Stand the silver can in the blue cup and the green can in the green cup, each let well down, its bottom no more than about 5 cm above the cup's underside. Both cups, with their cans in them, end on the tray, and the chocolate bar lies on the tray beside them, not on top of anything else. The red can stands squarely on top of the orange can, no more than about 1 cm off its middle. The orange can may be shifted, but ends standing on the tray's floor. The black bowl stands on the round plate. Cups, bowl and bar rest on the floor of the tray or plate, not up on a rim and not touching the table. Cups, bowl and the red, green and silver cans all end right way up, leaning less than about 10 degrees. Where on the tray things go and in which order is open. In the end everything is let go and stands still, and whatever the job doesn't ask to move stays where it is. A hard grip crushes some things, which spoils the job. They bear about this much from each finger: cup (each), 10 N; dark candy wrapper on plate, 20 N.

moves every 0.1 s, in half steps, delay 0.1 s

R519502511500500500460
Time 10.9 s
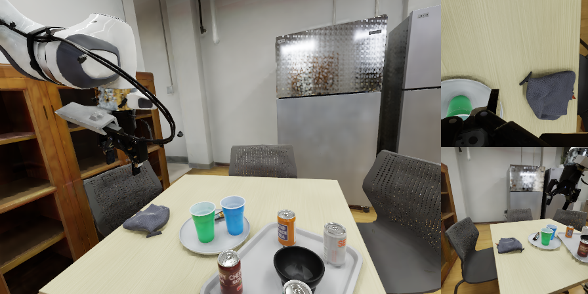C514 R431545383478596518412473540087e421437264

R537506522500500500460
R576520544498502498460
R608536564496504494468
R637554582492506492477
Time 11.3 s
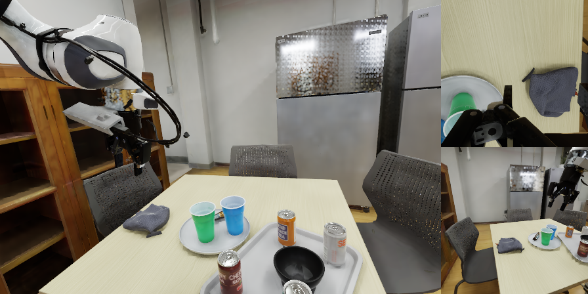C514 R437547386479596519413472542055e423437270

R651570595489506489487
R656580601487506487500
R658586605485508487500
R658590605485508485500
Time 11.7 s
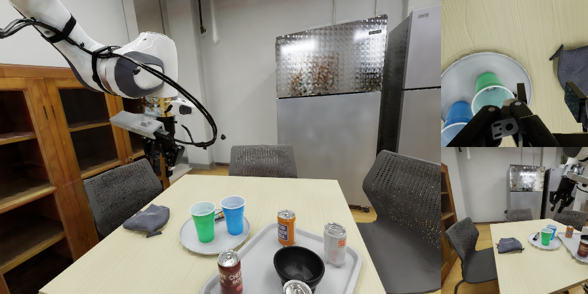C514 R458556398484598515415479548042e428439290

R656592605485508485500
R654594603485508485500
R652596601485510487500
R641596592485510487500
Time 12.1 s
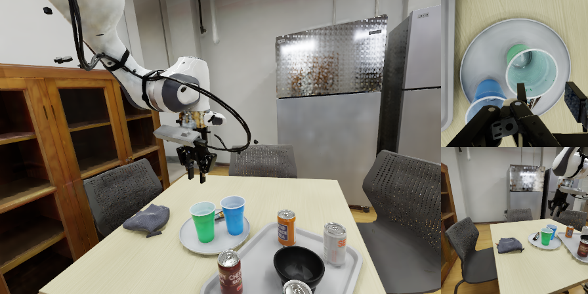C514 R480569411491599510416487553042e436447312

R627594585483512487500
R604588570483510489500
R585580559484510491500
R560566542486508493500
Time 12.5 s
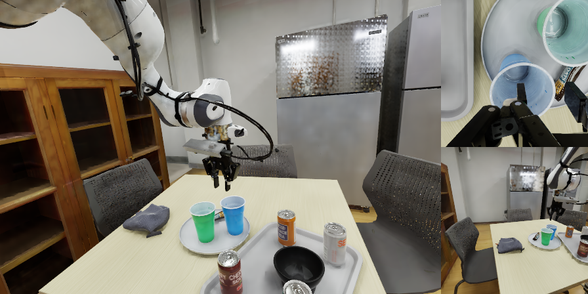C514 R496583421497600504419495558042e443459328

R542554528488506493500
R525530515492504496500
R516512507494502498500
R510498503
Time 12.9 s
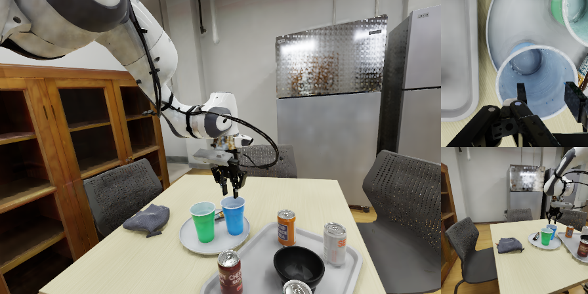C514 R500591424499600501420498560042e445466335

R510492499
R508492496
R506494494
R504496496
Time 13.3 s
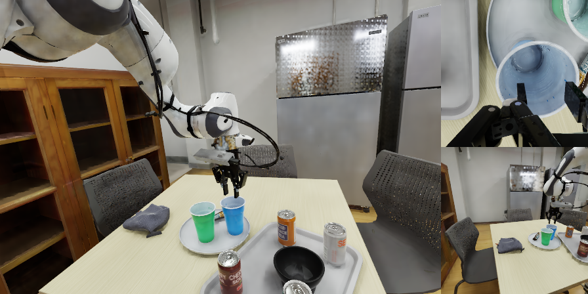C514 R500590424499600501420499560042e445467335

hold
hold
hold
hold
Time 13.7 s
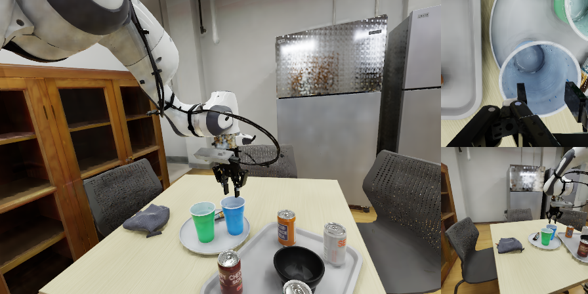C514 R501589424499600500420500560042e445467335

hold
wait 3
R502506502500500500513
R502512504500500500513
R504516504500500500509
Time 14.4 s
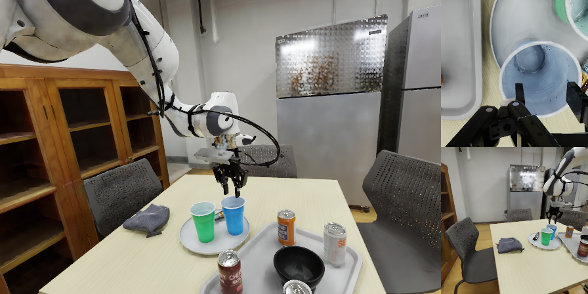C514 R501590424499600499420500560054e445468336

R502520504
R502520504
R502520506
R502518506
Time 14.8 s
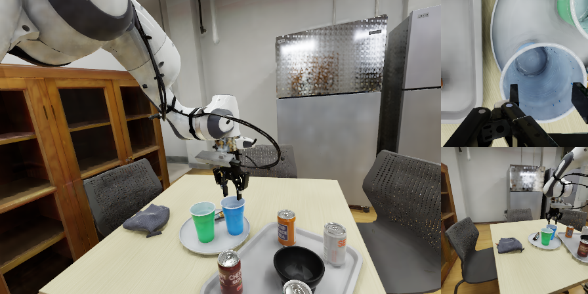C514 R501593424499600498420500560055e446469337

R500520508
R500518508
R500520508
R499520510
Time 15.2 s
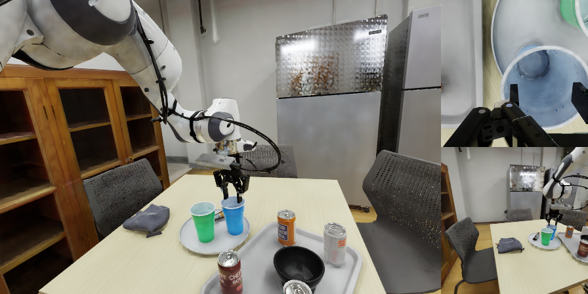C514 R501595423499600497420501560055e446470338

R499520510
R499520510
R499520512
R499520512
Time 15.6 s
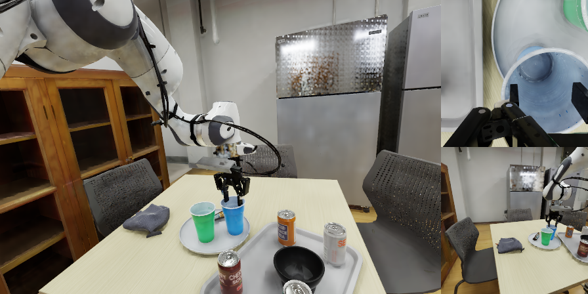C514 R501598423499600497420501560055e446472339

R497520512
R497522512
R497520512506500500500
R497520512506500500500
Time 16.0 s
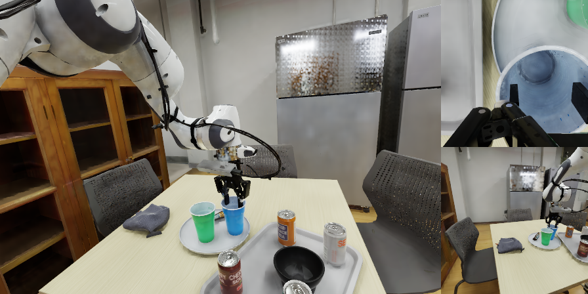C514 R502600423500600497420502560054e447473339

R495520512506500500500
R495524510
R495528510
R496532508
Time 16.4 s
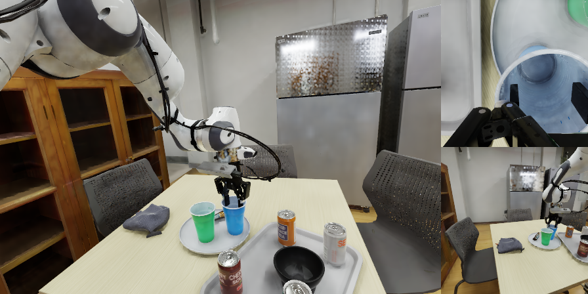C514 R502601424500600497420502560054e447474340

R496536506
R496538506
R500500500500500500500
R500500500
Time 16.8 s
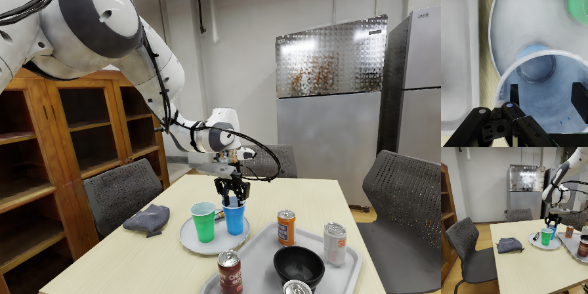C514 R502602425500600498420502560054e447474340

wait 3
R500480498
R498460500
R516436469
R530416438
R550418395
R560430361504498504500
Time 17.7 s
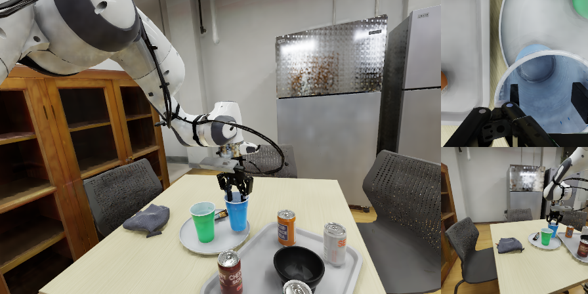C514 R507594421502600497421503561054e448470337

R557454347504498504500
R551472351504496504500
R533492376506496502500
R522504399508496502500
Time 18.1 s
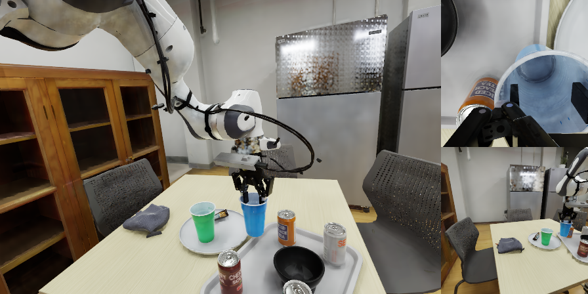C514 R520590400500600496421502562054e451463329

R506516432508496500500
R497520456508496500500
R487512479508496500500
R484502493508496500500
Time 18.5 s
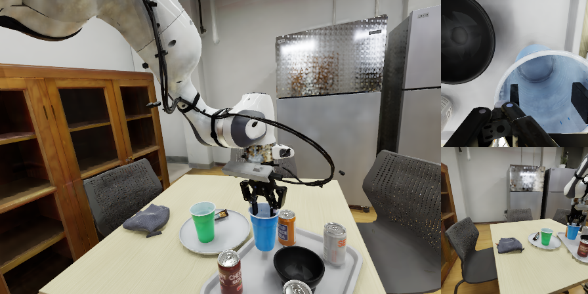C514 R523594391500600496421503561054e453461325

R484496501508496500500
R486492503508496500500
R484508501508498500500
R484524501508498502500
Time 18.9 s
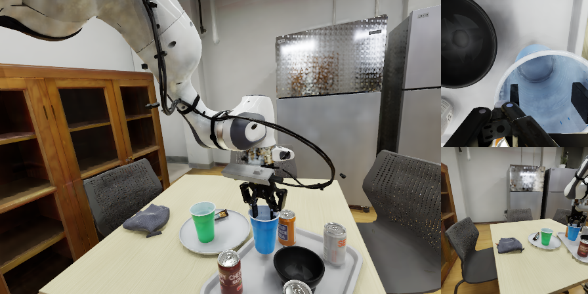C514 R523594390500600496421503561054e453461326

R482532499508498502500
R486538501506498502500
R492536502506498500500
R496532504
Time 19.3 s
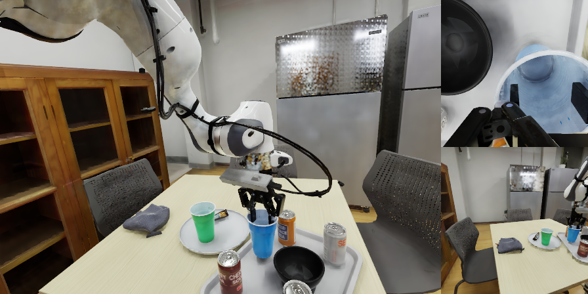C514 R521598390500600497420502560054e453462326

R498526504506500500500
R498520506506500502500
R500512508506500502500
R501508510506500502500
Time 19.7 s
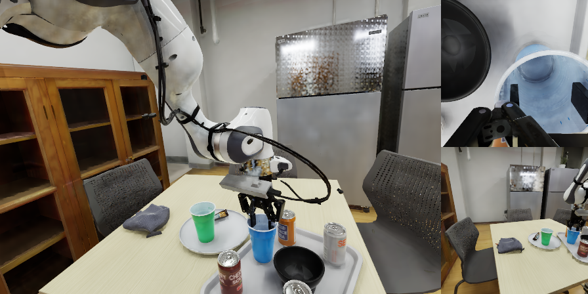C514 R521601389500600497420502560054e454463327

R503504512506498500487
R503504512506498500487
R501504512506498500490
R501504512
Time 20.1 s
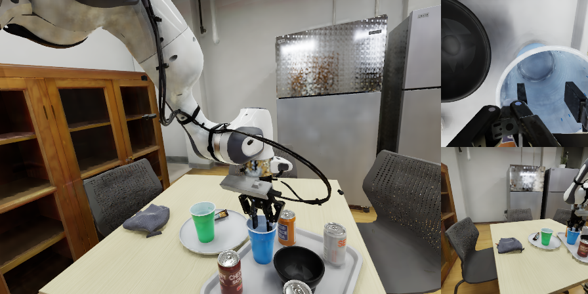C514 R521601390500600497420502560041e454463327

R501504510
R500500500500500500500
R500500500
hold
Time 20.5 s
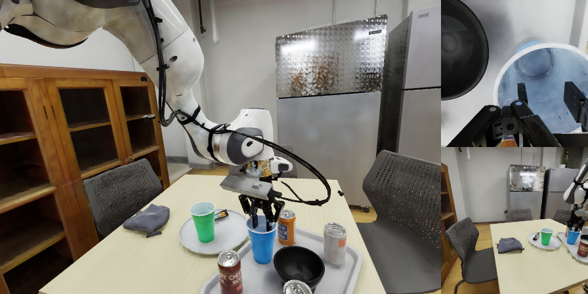C514 R521602390500600499420501560041e454463327

hold
R494480492
R489462483
R491438483
R491416481
R538408472
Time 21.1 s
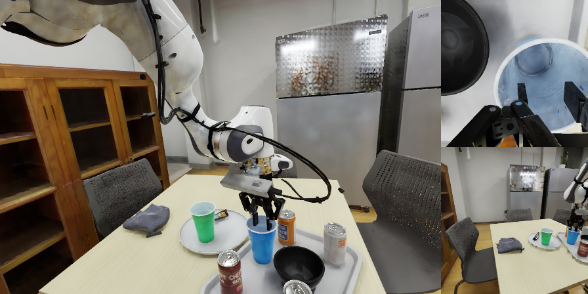C514 R522598391500600500420500560041e454462326

R582408463498500500500
R637430456496498500539
R671452452496498502539
R681482456496498502536
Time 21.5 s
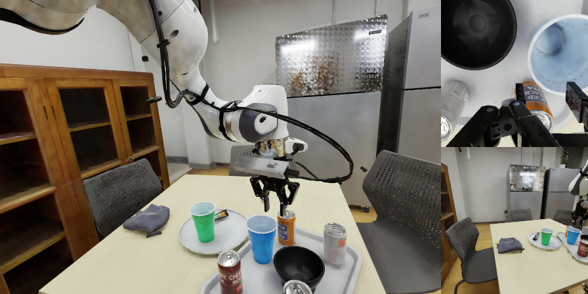C514 R537585387500600501420500560053e457461322

R678506468496500502527
R651528485496500502518
R626540497496498504509
R588546507
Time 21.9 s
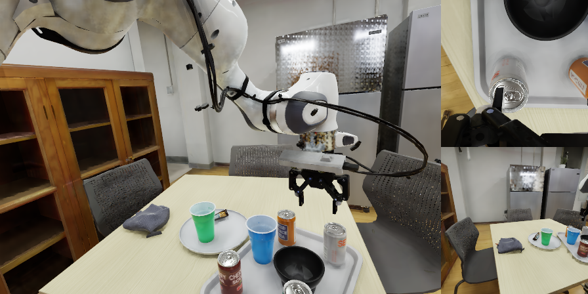C514 R562586380501600500421501561080e468469322

R559546513
R533532514
R515516513
R505502510
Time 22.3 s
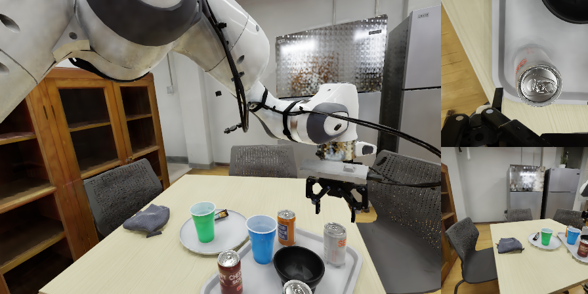C514 R569592380501600499420501560080e474478325

R500496508
R498494504
R498496502
hold
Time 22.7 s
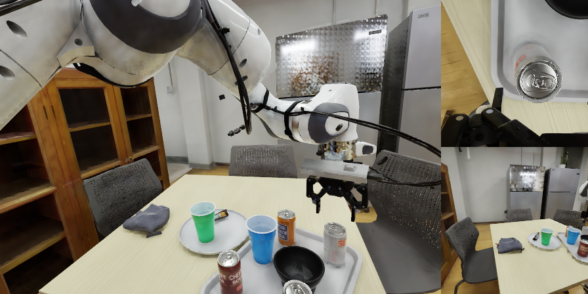C514 R569591381500600499420500560080e474479325

hold
R498504498
hold
hold
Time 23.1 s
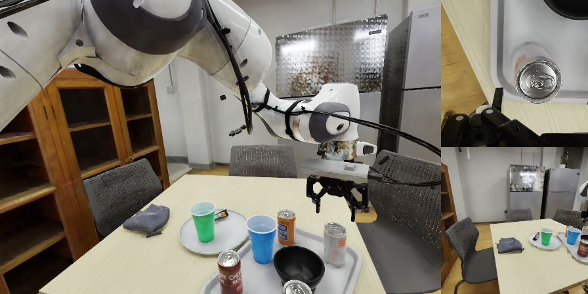C514 R569592381499600499420500560080e475480325

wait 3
R504516502
R506532502
R508550502
R510562505
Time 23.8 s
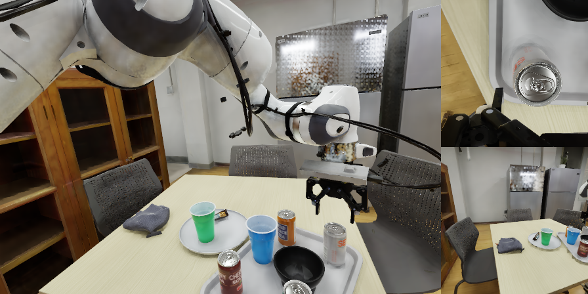C514 R569594381498600499420499560080e475481326

R512558505
R512550507
R512530507
R512514507
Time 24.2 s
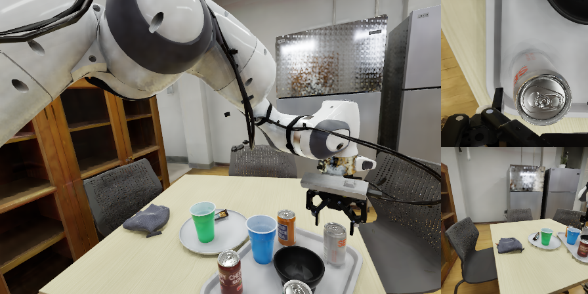C514 R569602381497600498420499560080e477485327

R512504507
R510500507
R508500504504500496460
R504502502502500498460
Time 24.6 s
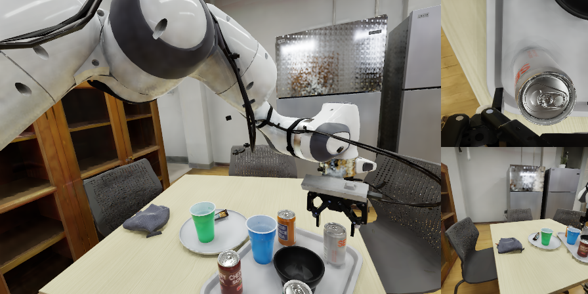C514 R570602382499600499420500560077e477486327

R500504500502500498460
R498504498500500500460
R496502498500500500460
R496502498500500500460
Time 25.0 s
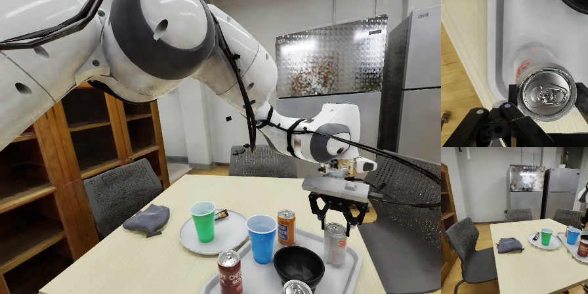C514 R570603382500600500420500560057e477486327

R496502498500500500460
R496502498
R496502498
R496502498
R496502498
R496482498
R496460498
R486418497
R478374499
R448338501
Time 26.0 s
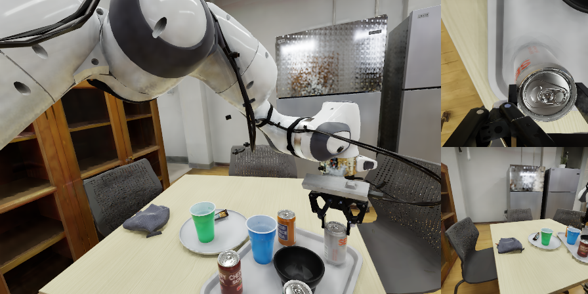C514 R571599383500600501420500560057e476483326

R418318501
R380326497494502502490
R354342494492502502490
R334374488490504501490
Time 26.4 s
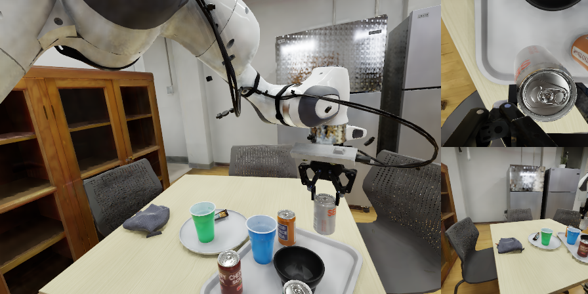C514 R560576388500600504419498559057e467469322

R323396486490504501490
R329424480492504502490
R341444479492504500490
R371464477494504498490
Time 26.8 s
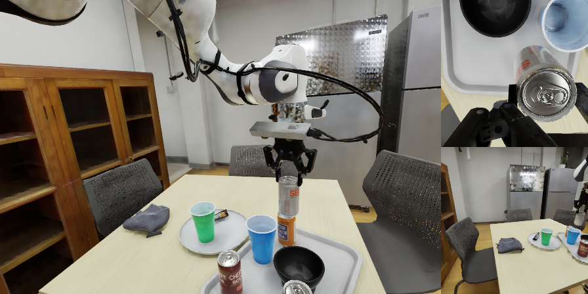C514 R535566391498600502419497558057e454456317

R393480480496506496490
R427492480496506496490
R453500481496504494490
R479494481496504494490
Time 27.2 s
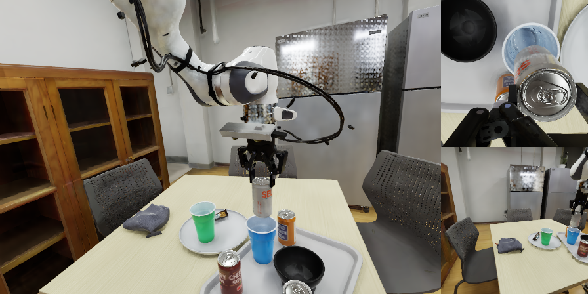C514 R521568391497600501419497559057e447450314

R495486484496504494490
R503478488498504494490
R505472490498504494490
R505470490498504494490
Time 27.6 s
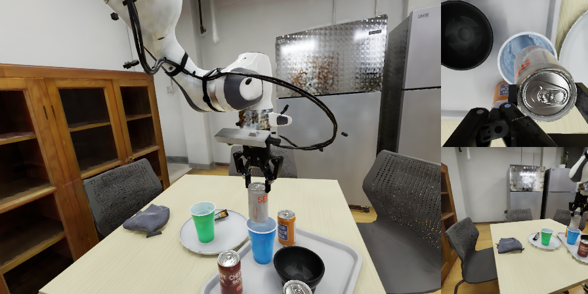C514 R520570390497600501419497559057e447450313

R505470490498504496490
R502474492
R500482494
R498492494
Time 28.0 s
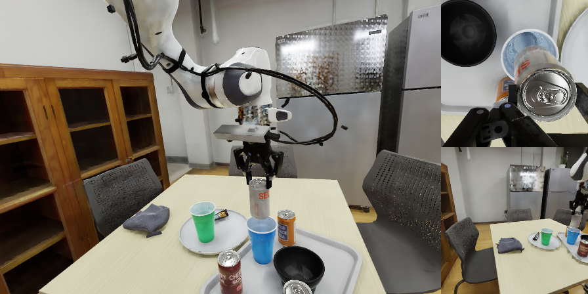C514 R521566390500600501420499560057e446449312

R498500494
R498504496
R500504498
hold
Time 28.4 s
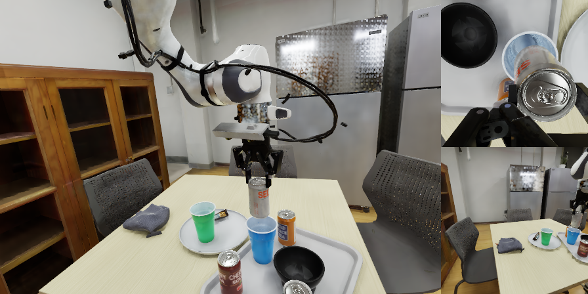C514 R520566389499600500420499560057e445448311

hold
R504502502
R504502502
R504502504
R502502504
R502502504
R504502504
R504502502
R504502502
R504500502
R504500504
R502500504
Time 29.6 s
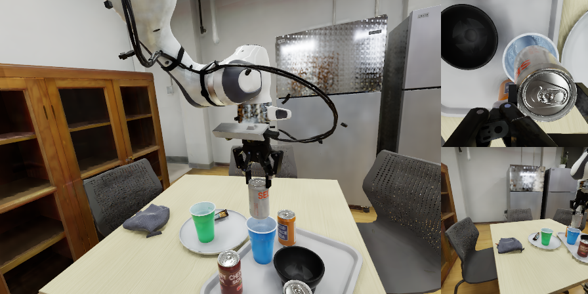C514 R520566389499600500420499560057e445448311

hold
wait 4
R500520504
R501542510
R503580514
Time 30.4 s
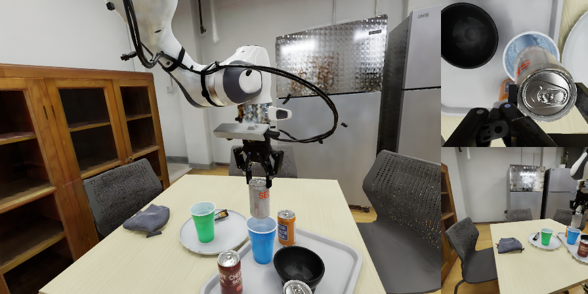C514 R520567389499600499420500560057e446450313

R505612522
R505622522
R503620520
R503594516
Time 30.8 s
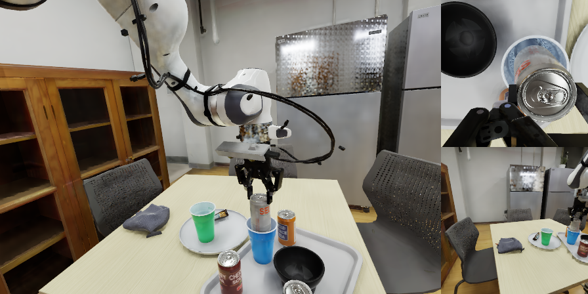C514 R520583390499600497420501560057e449454319

R505570514
R505544514506500500490
R505530512508500500490
R505520512508500500490
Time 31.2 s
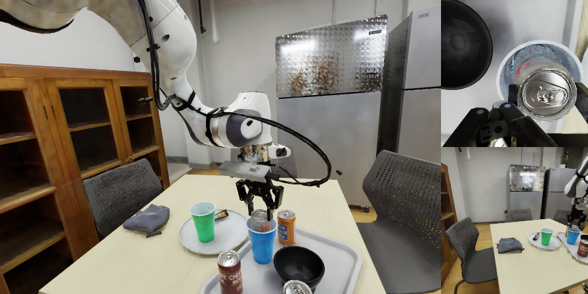C514 R520593390500600496420502560057e451459324

R503516510508502500490
R501512510508502500514
R502508508508502500509
R502506508508502502509
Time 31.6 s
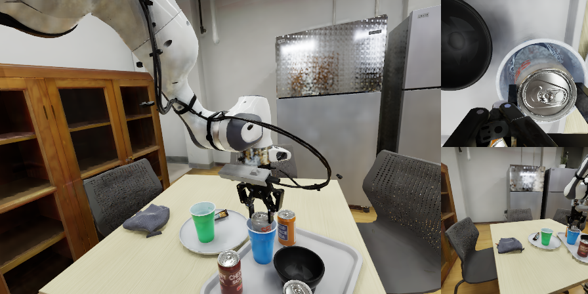C514 R521594390500600497420502560063e452460325

R500504508508502502500
R498506506506500502500
R496508504506500502500
R496508502
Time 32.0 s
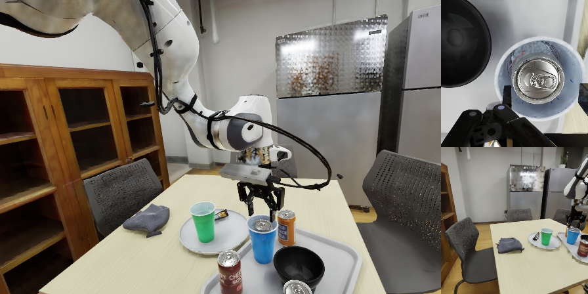C514 R521594391500600498420501560066e452460325

R498508500
R498506496
R496504496
R496502498
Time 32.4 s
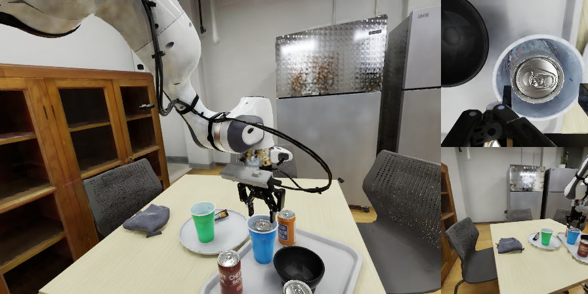C514 R521595391499600500420500560066e453460324

R496500498
hold
hold
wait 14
R488482507
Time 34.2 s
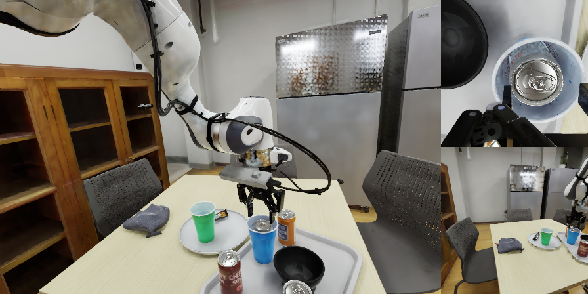C514 R521595391500600500420500560066e452459324

R477462513
R434448536498500500477
R395442552498502500477
R356450568496502500480
R337460575494502500490
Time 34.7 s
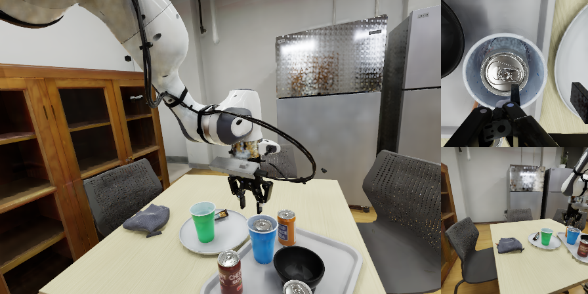C514 R509587400499600502420498559043e447456323

R340478571494502500500
R352490568494502498500
R381506553494504498500
R405514545494504498500
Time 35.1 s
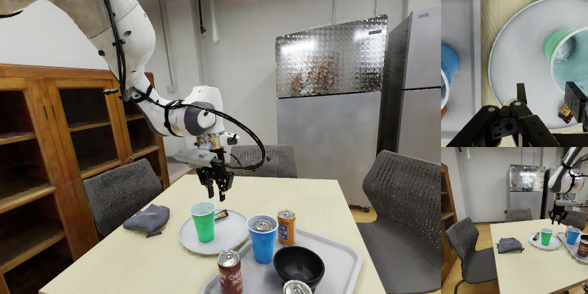C514 R483584413498600502419497559042e438454324

R440526529494504498500
R467534520494502496500
R491532512494502496500
R506528508496502496500
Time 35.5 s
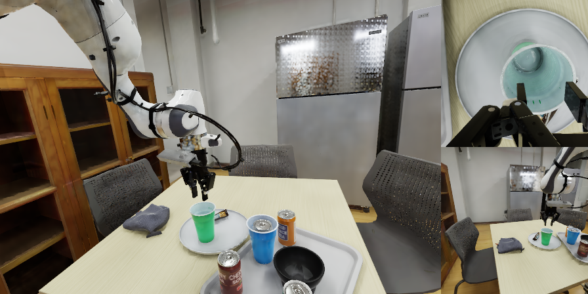C514 R473586416497600501419497559042e435454325

R513520511496502496500
R513514511498502494500
R513512513498502494500
R513512511498502496500
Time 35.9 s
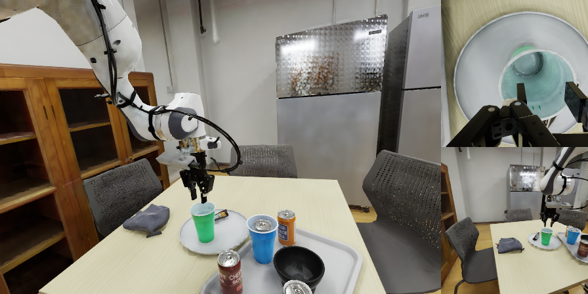C514 R473588416498600500420498559042e435455326

R511512511
R509510511
R508506508
R504502506
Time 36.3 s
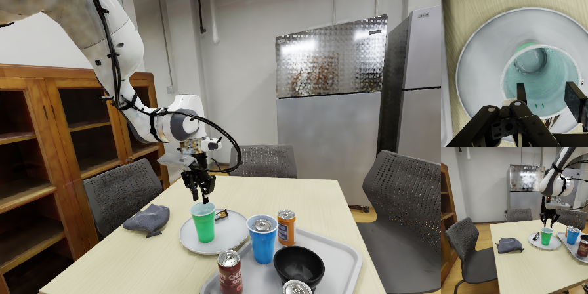C514 R474589417499600500420500560042e435456328

hold
hold
R498496496
R498498496
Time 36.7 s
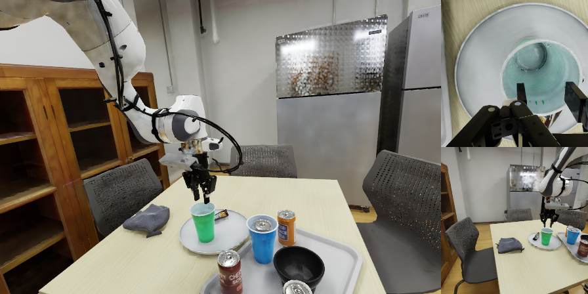C514 R474589417499600500420500560042e436457328

R496498496
R496498496
R496498496
R498498496
R498498494
R498498494
R498498494
R498498496
R498496496
R498496496
R498496498
R500502500500500500512
R502508502500500500512
R502512504500500500509
